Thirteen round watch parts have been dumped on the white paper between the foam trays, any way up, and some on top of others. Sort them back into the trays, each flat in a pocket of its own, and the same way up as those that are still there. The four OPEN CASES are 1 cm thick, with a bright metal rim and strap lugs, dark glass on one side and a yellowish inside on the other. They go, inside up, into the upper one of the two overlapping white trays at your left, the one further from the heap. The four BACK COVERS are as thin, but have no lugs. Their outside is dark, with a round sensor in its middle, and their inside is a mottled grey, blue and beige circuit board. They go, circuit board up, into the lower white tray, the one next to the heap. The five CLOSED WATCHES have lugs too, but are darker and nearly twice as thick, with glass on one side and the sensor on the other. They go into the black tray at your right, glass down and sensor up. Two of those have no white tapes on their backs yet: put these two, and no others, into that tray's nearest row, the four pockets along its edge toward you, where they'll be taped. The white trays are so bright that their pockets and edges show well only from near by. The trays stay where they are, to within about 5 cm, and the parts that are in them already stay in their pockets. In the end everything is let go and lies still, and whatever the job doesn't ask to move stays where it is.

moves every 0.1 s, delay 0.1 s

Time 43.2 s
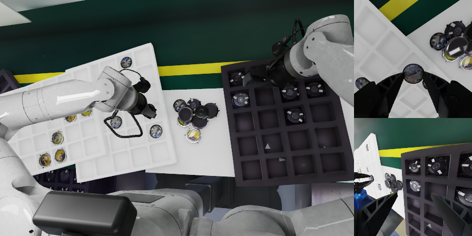C572 R508691301446584496584554505075e567603238 L417703291499600500583500445050e348610267

hold
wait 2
L500506500
L500512500
L500516498
L500517497
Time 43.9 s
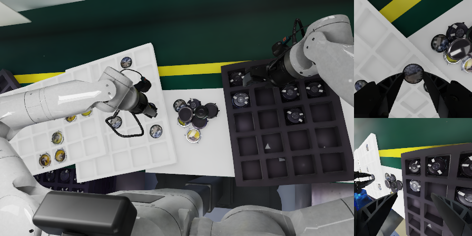C572 R508691301446584496584554505075e567603238 L418705292499600501583501445050e348611267

L500514497
L500512497
L500508498e503496503
L499506497e502494503
L499502500500500500514
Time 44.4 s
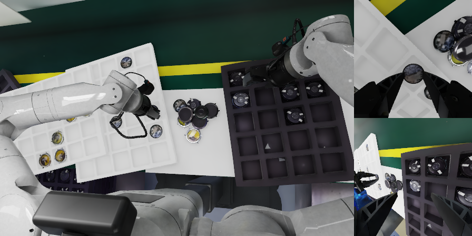C572 R508691301446584496584554505075e567603238 L418711291500600500584500445050e349613268

L499501500500500500508
L499501499500500500505
hold
hold
hold
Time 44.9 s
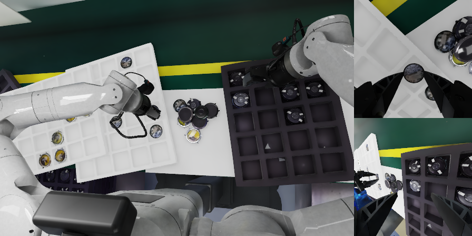C572 R508691301446584496584554505075e567603238 L418711291500600501584501445058e350612269

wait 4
L500490500500498500500
L500480500500496500500
L519479493501489500518
L538483484501483500518
L551490473500484500511
L553495472500484500500
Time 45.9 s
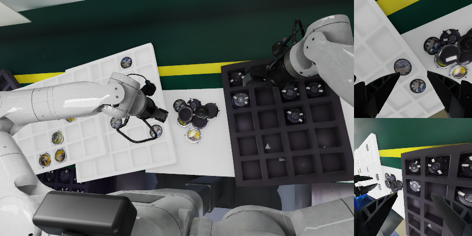C572 R508691301446584496584554505075e567603238 L426704286499600500593501464074e355610272

L553499468499485499500
L552499469499486499500
L544499473499489500500
L537499479499491500500
L525500486499493500500
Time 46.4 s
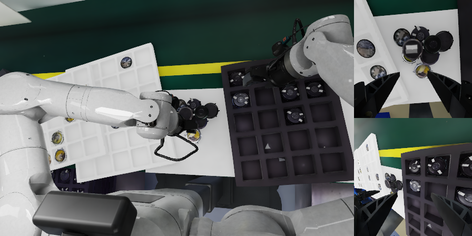C572 R508691301446584496584554505075e567603238 L450703272500600500600500491075e374616282

L516500490500496500500
L507500496
L503500498
hold
hold
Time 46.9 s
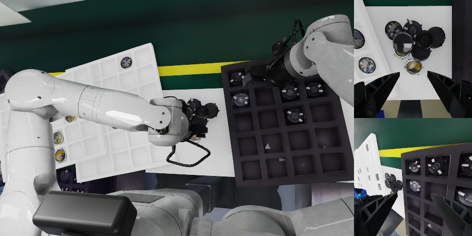C572 R508691301446584496584554505075e567603238 L455703269500600500600500497075e380618284

L501509500500500500488
L501518500500501500488
L500523498499501500493
L500522497
L500519498
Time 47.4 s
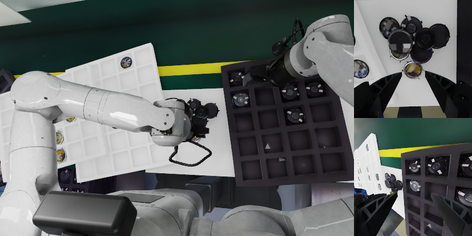C572 R508691301446584496584554505075e567603238 L455710269500600500600500496064e381621284

L500516498
L500510499
L500507499
L500503500
hold
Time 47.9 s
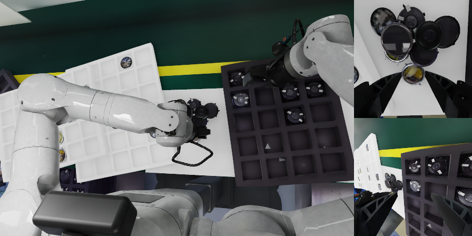C572 R508691301446584496584554505075e567603238 L455715269500600500600500496064e382624283

L500500499500500500472
L500500499500500500472
L500501499500500500483
L500501499500500500484
L500500499500500500484
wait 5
L500489500
L500478500500499500490
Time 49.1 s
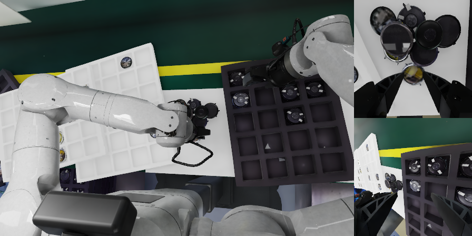C572 R508691301446584496584554505075e567603238 L455715268500600500600500496053e381623283

L483471505501491500490
L464471507501483500490
L446480508501481501490
L437487509501481500490
L432491508501480500490
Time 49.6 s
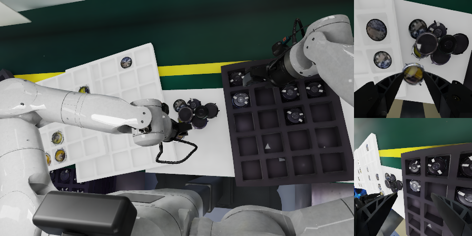C572 R508691301446584496584554505075e567603238 L440704269499600500599501517053e365617277

L432491508501480501490
L432491507501480501490
L433491508501480500490e449491431
L432492507501480500490e458493426
L432492506501480501490
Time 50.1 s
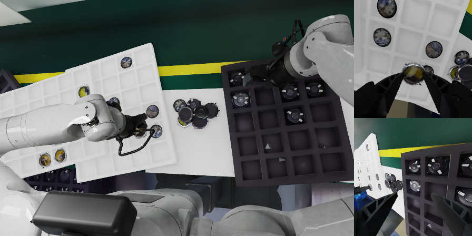C572 R508691301446584496584554505075e567603238 L403700273499600500586501551053e335611247

L432492505501480501490
L433491507501479501490
L431492508502479501490
L432494508502480501490
L441498506501482501490
